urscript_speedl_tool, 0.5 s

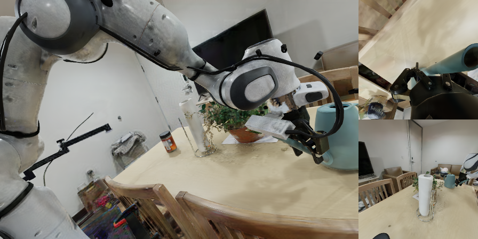R 248 353 473, 12 99 3, -26 0 97, 55. Camera 429, -10 22 97, 92 39 0

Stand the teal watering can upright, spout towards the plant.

speedl(in_tool([0.000, 0.000, 0.000, 0.00, 0.00, 0.00]), a=5)
rq_move(89)
